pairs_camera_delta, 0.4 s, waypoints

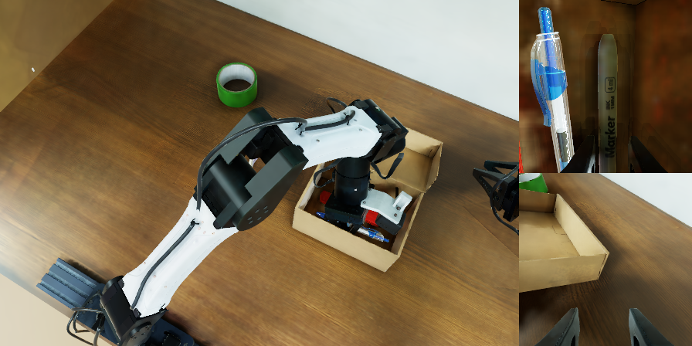R 412 -4 805, -55 -49 68, 83 -42 38, 33. L 163 113 831, 3 83 55, -42 51 -75, 21. Camera 811, 0 -47 -88

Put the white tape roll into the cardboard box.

R: position x=+0 y=+0 z=+0 rotation rx=+0.1 ry=+0.0 rz=+0.0 grip=+1 | L: position x=+3 y=-67 z=-96 rotation rx=+11.9 ry=+5.9 rz=-8.9 grip=-1
